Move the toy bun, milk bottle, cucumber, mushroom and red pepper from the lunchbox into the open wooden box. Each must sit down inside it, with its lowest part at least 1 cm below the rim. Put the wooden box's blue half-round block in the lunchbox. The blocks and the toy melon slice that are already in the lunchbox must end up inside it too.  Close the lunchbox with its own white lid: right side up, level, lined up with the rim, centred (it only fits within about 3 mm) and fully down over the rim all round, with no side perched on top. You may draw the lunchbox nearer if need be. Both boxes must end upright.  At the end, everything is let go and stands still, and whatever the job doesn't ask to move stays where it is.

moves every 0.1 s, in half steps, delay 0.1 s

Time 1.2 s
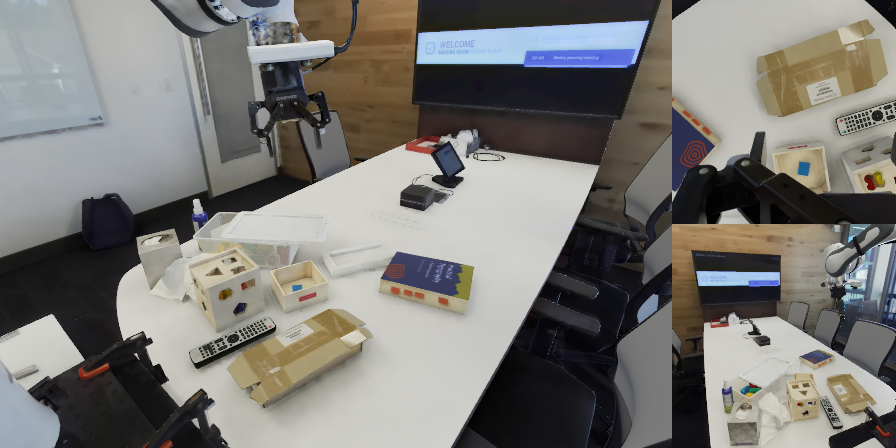C526 R477547422514597478406506466088e405447340

R494600694503418520500e575582626
R474620715507408522500e573600635
R452640722508406524500e568620640
R441652714510410525500e561632636
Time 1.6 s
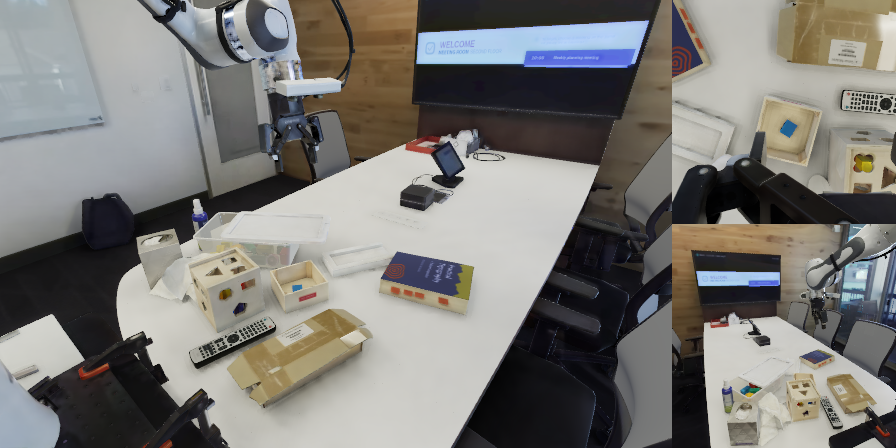C526 R473562448513598485428499431088e414458357

R436652696511416523500e553638626
R438642675513422522500e543636609
R441628652514432521500e532630592
R448610629513442518500e525618575
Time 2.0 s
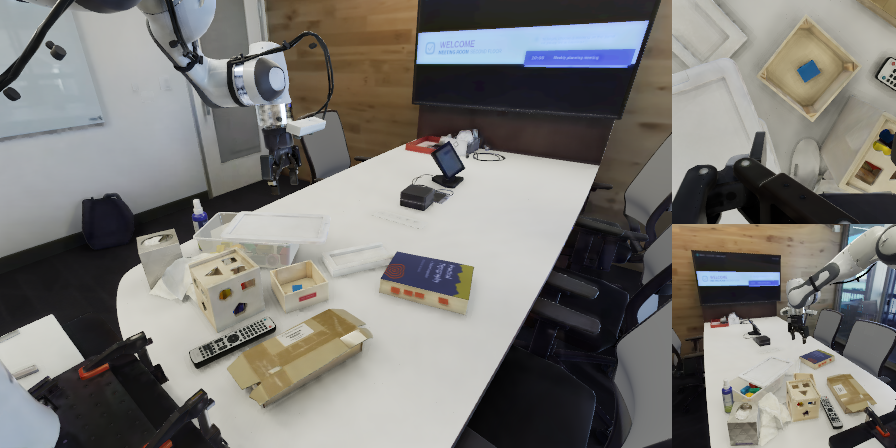C526 R461585473507599492463495407088e421474374

R455590607512452515500e517604560
R466568586512462513500e512586547
R480542566509474509500e509562531
R493518548508484506500e506540519
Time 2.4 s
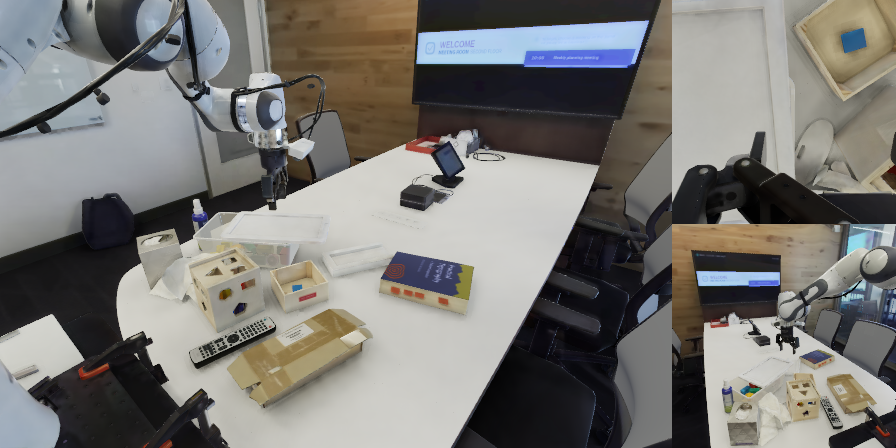C526 R453600486501600496486496401088e423487382

R502502535507492504500
R505494525505494503500
R503492521505496503500
R500494518505496503500
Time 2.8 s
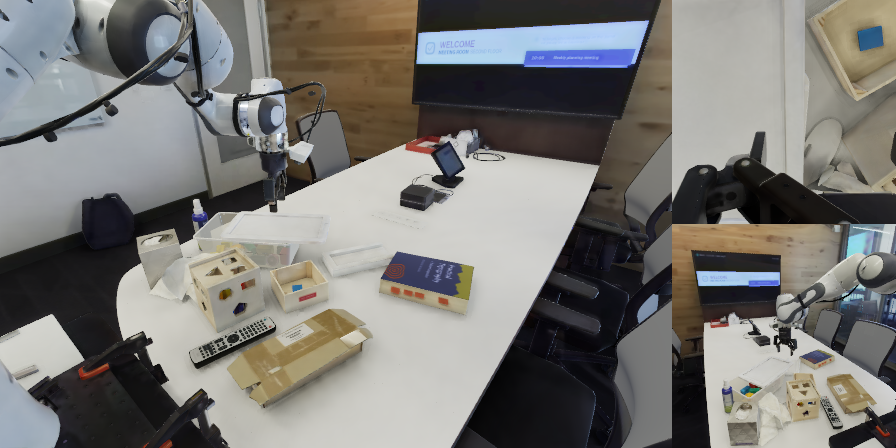C526 R453602489500600498490498401088e423490384

R499496515
R500498513
R499500511
R499500506
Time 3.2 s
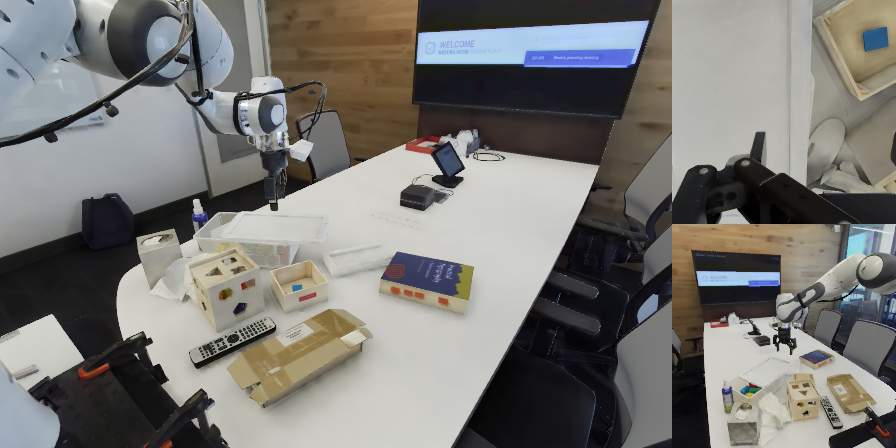C526 R453601490500600499492499400088e423491384

hold
hold
hold
hold
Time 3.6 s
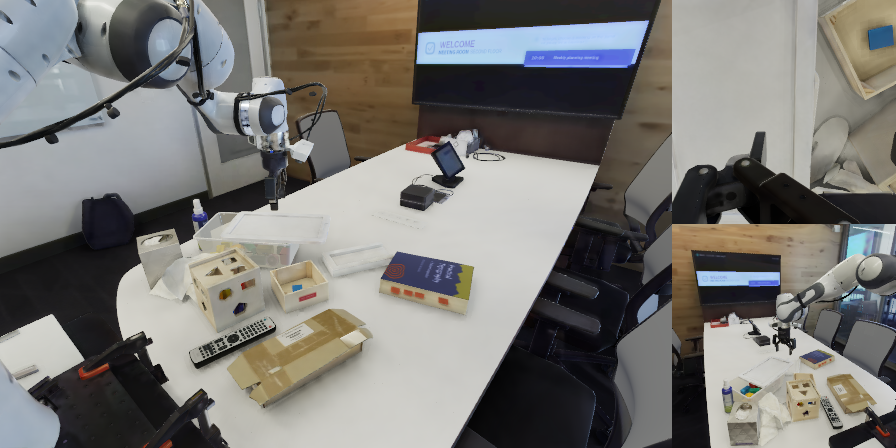C526 R453602491499600500492500400088e423491384

hold
R493524510500502500485
R485550521501502498485
R475574523500502500469
R468588524498500499480
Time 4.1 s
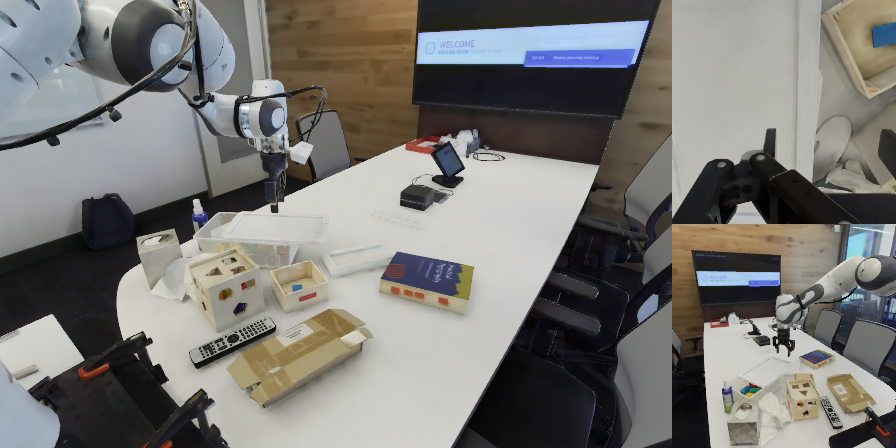C526 R452604492499600500492500400074e423493385

R468594520496500498471
R473588518497502496480
R486564515498502495490
R497554510499502493500
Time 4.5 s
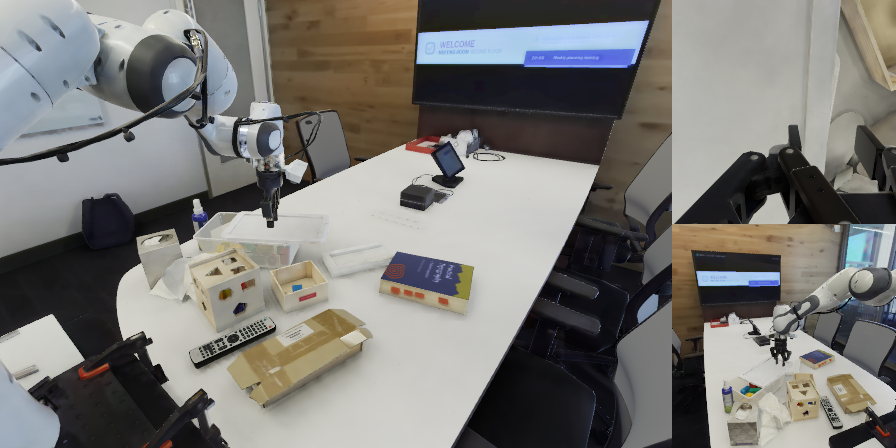C526 R445619494496600500494499400044e423502389

R505544507499504493500
R509540505499504493500
R509530505498502490500
R509528505498502490500
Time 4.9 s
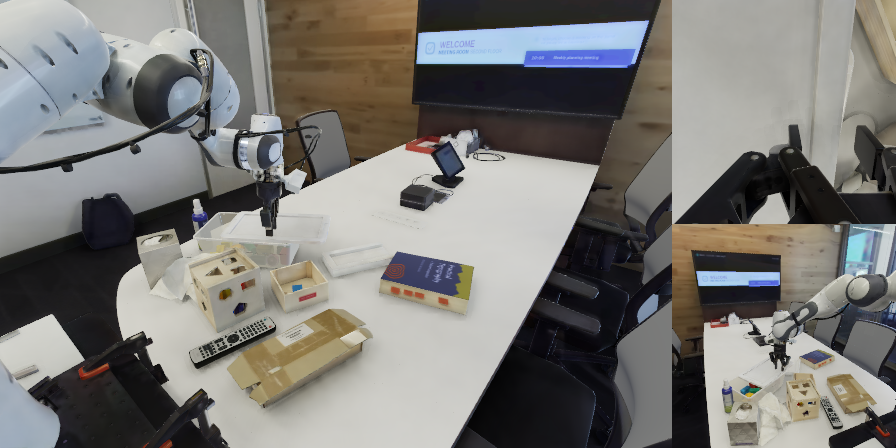C526 R444625494495600500493500400044e423507390

R509524505498502490500
R510518503498502490500
R510518503498502490500
R511518501498502490500
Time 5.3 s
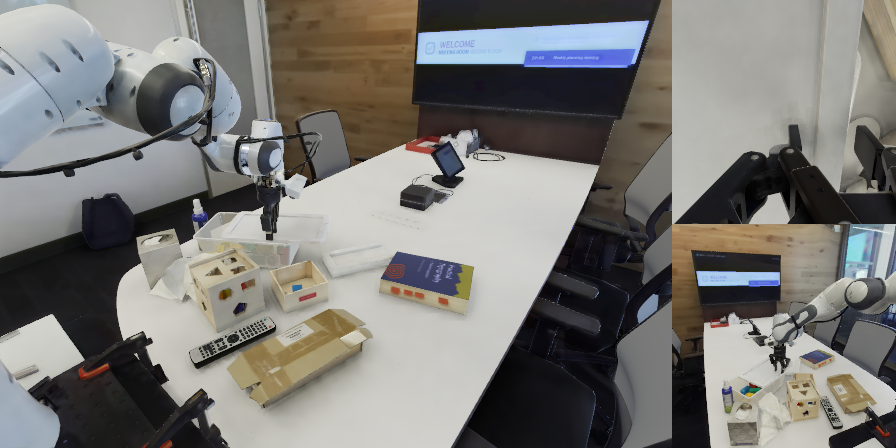C526 R444628494494600500493500400044e423509390

R507512495496500491500
R505506491495500493500
R504502488495500493500
R505500491495500493500
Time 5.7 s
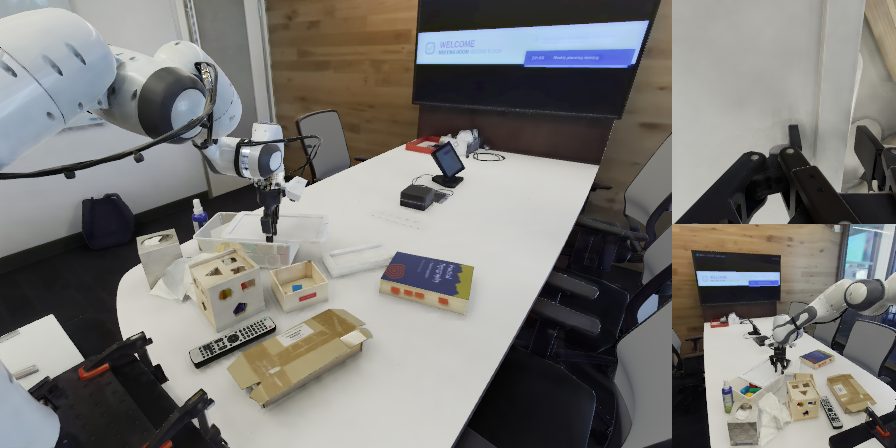C526 R444629494494600500493500400044e423510391

R505500491495500493500
R505500491495500493500
R505500491495500493500
R505500491495500493500
R505500491495500493500
R505498491496502494500
R505498491496502494500
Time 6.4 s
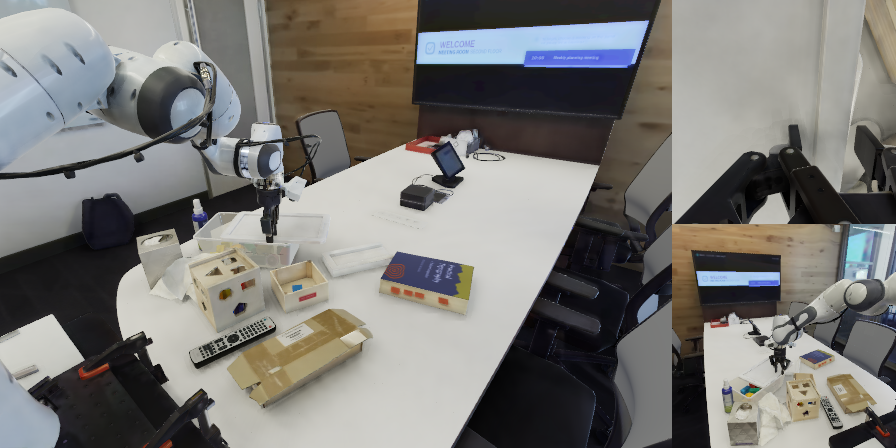C526 R444630494496600499493499400044e422510391

R505498491
R505498491
R502498492
R502498492
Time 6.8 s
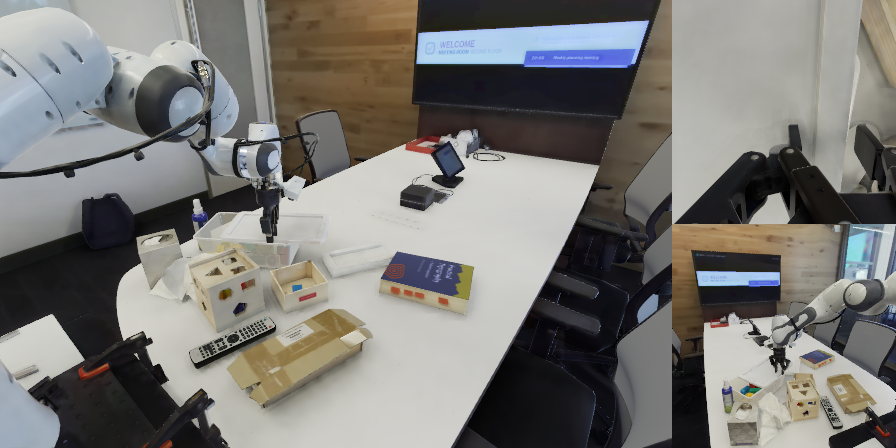C526 R445630493498600499493498400044e422510391

R498498495
R498498495
R497498496
R496498498
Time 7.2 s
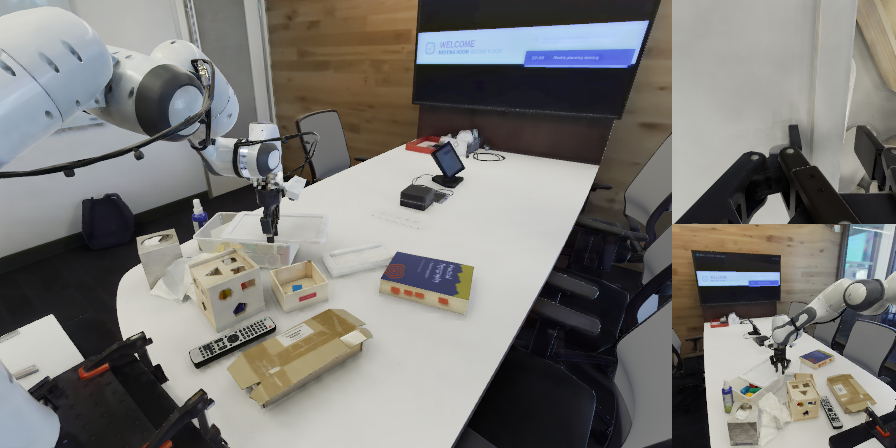C526 R445630493498600498492498400044e422510391

hold
hold
hold
hold
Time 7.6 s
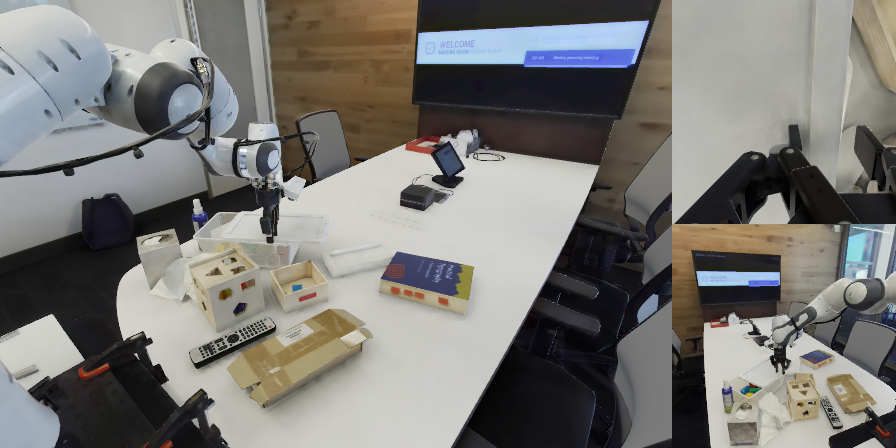C526 R445630492498600498493497400044e422509391

hold
hold
R499500502502500501460
R499500502502500501460
R499500502502500501460
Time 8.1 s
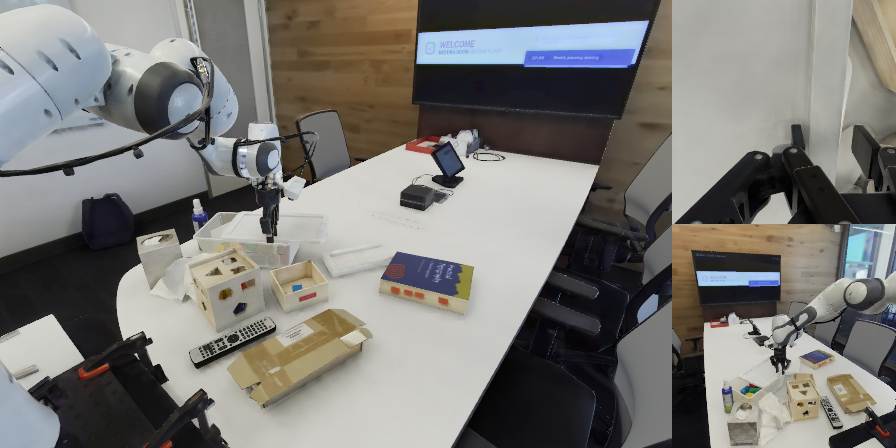C526 R445629492498600498493498400035e422509391

R499502502502500501470
R499502502501500503477
R499502502501500503477
R499502502502500501477
hold
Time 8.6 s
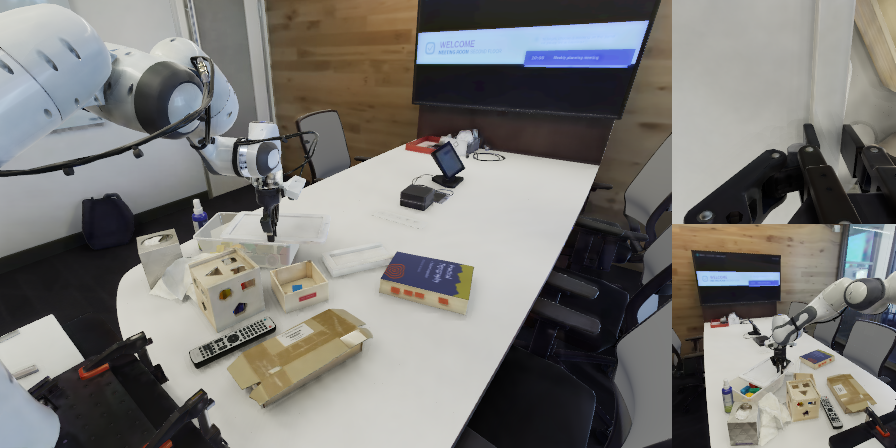C526 R445629492498600498492498400023e422509391

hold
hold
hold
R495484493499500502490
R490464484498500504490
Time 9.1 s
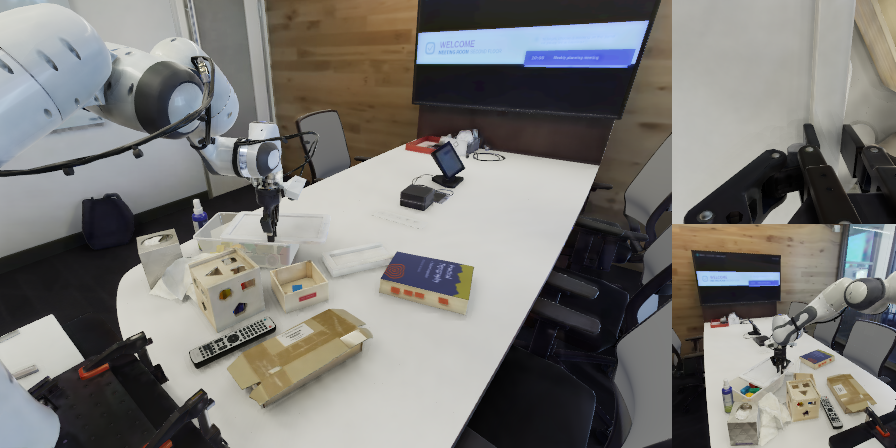C526 R445629492498600498492498400023e422508390

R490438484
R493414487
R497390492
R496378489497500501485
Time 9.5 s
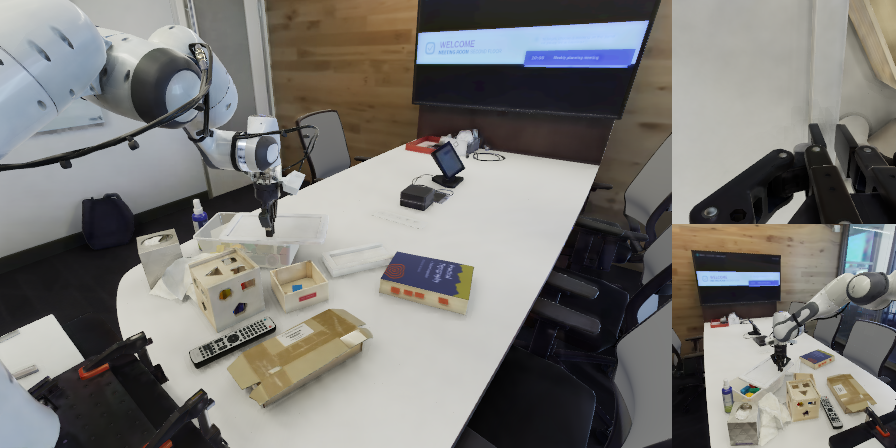C526 R444623492497600499493499400011e423503389

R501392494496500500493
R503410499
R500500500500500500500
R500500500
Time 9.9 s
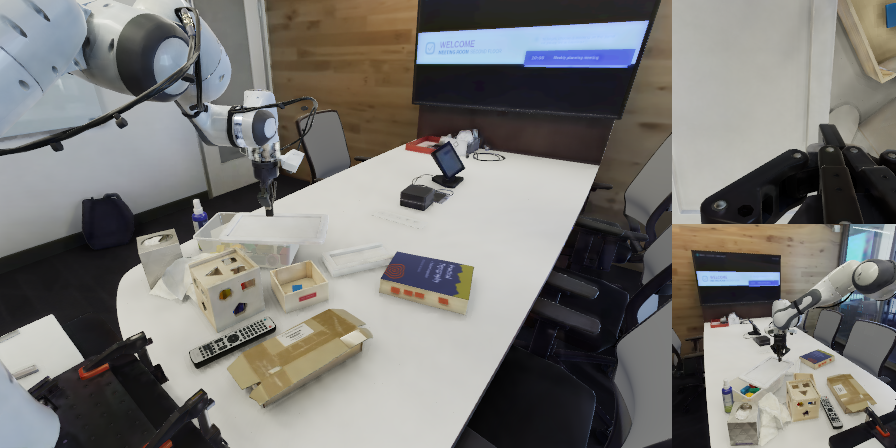C526 R445608493499600500493500400000e422495387

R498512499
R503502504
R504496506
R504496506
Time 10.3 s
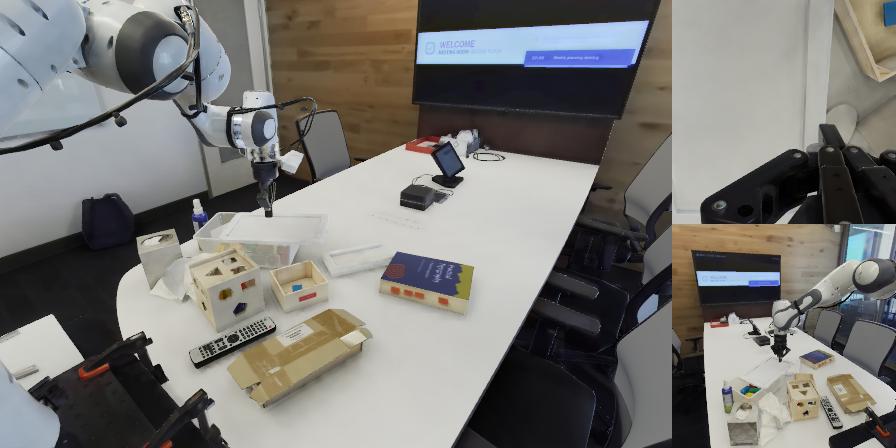C526 R444610492498600500494500400000e422495386

R508514511502500496518
R512532513501500494518
R510546512501500494532
R509556513501500494522
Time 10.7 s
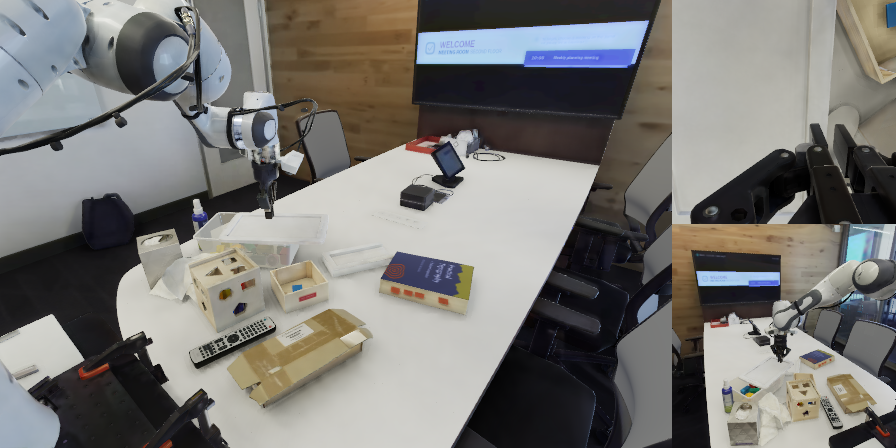C526 R445611493498600500493500400018e422495387

R506560514501500494522
R506560514500500496512
R508560515500500496505
R510558516
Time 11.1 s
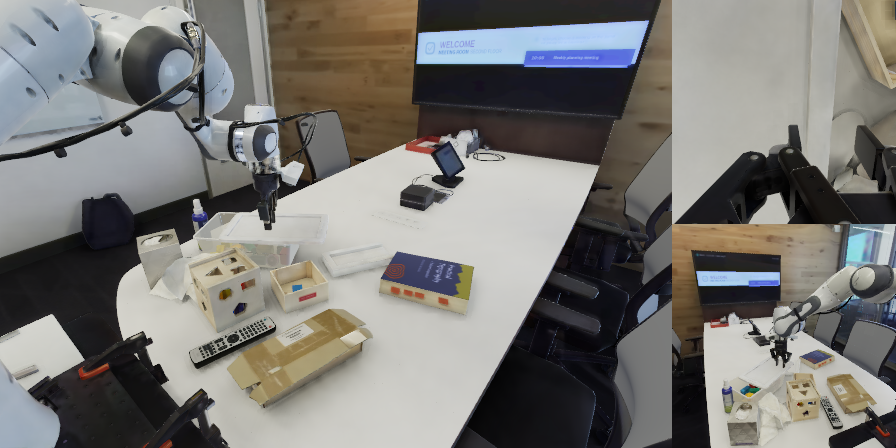C526 R444619492498600501493501400044e422499388

R510552516501498494500
R509538518501498494500
R509532518499498493500
R512526517499498493500
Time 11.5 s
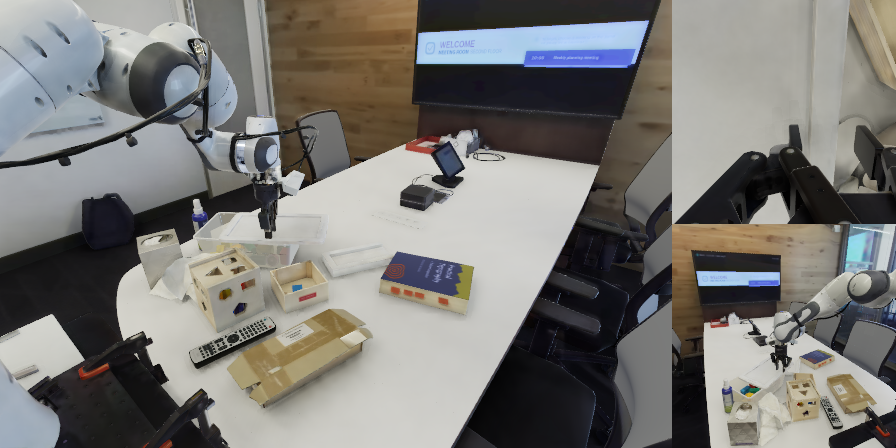C526 R444626492497600501493501400044e423503389

R512522517499498493500
R512522515499498493500
R511522514499498493500
R509518509498498495500
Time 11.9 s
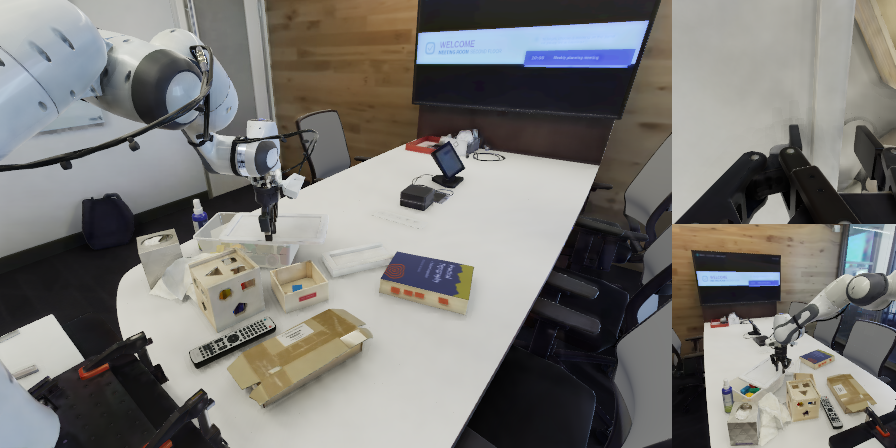C526 R444628492498600501493500400044e423505390

R504512504
R504508502
R504506504
R504506504
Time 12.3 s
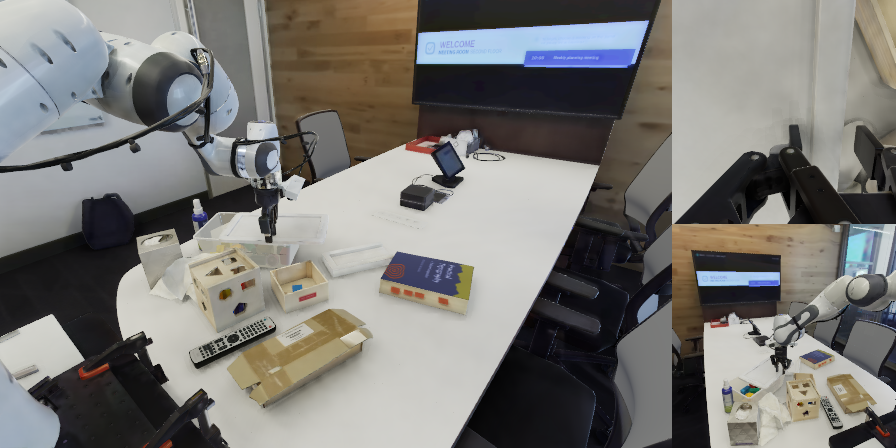C526 R444628492497600500493500400044e423506390

R504506504
R505506503
R505506503
R504506504
R503506504
R503504504
R504502504
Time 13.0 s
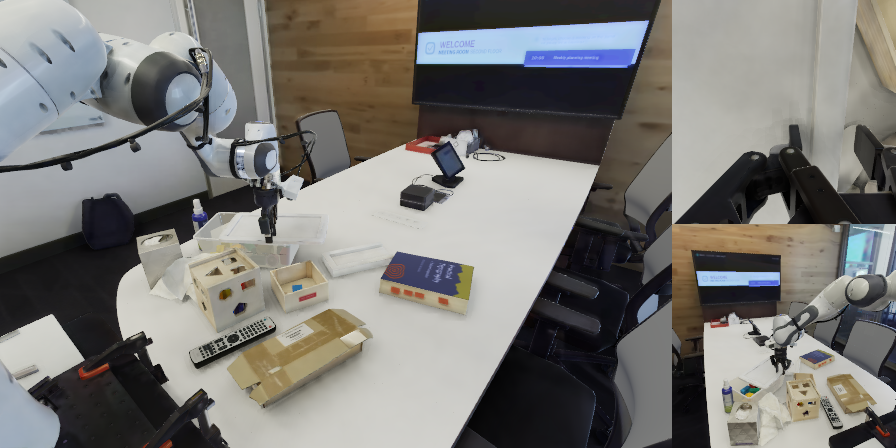C526 R444629492499600500494500400044e422506390

R504500504
R504500504
hold
hold
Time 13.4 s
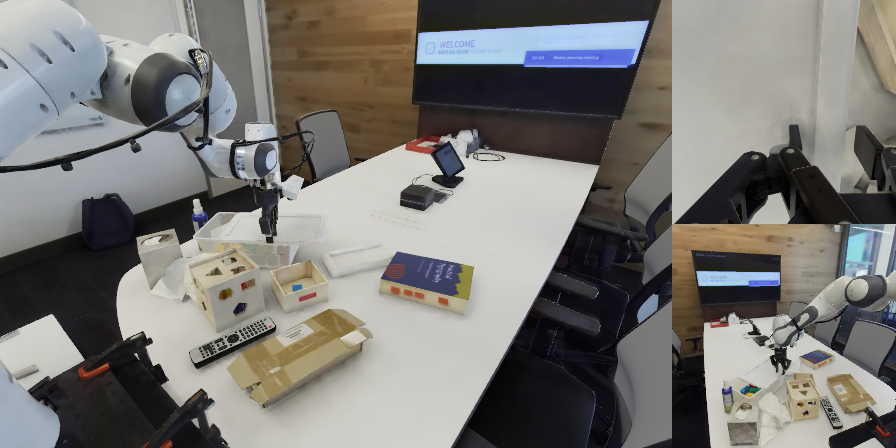C526 R445629492500600500494500400044e422506390

hold
hold
hold
hold
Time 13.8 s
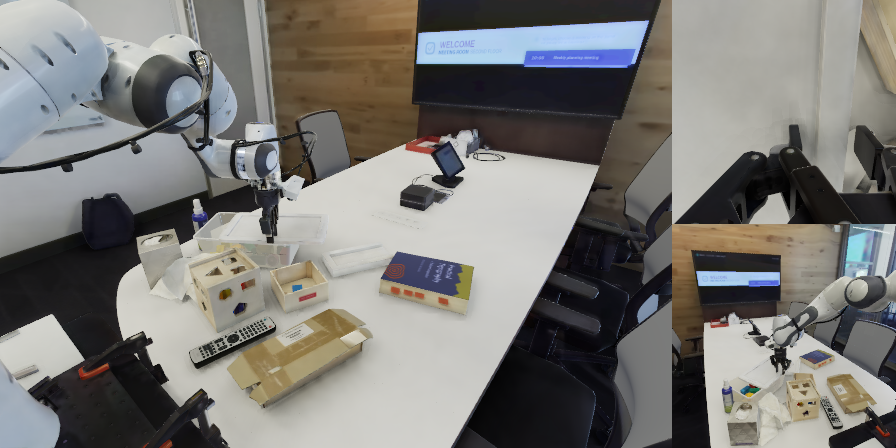C526 R445629492500600500494500400044e422507391

R496498498499500502460
R496498498499500502460
R496498498499500502460
R496498498499500502471
